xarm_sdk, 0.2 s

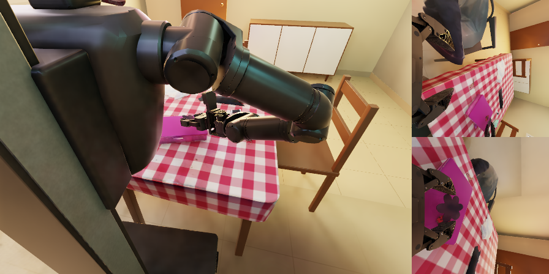R 425 -103 102, 64 68 -35, 71 -70 -7, 69. L 267 429 202, 74 -35 -57, -40 -91 4, 92. Camera -355 -292 631, 77 10 -63, 13 -99 0
right.set_servo_cartesian([424.7, -102.9, 102.0, -169.5, -69.0, 35.8])
right.set_gripper_position(632)
left.set_servo_cartesian([266.7, 428.8, 201.8, 176.1, -54.9, -20.6])
left.set_gripper_position(850)

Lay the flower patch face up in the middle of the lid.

right.set_servo_cartesian([435.8, -62.9, 112.9, -175.2, -68.8, 44.0])
right.set_gripper_position(616)
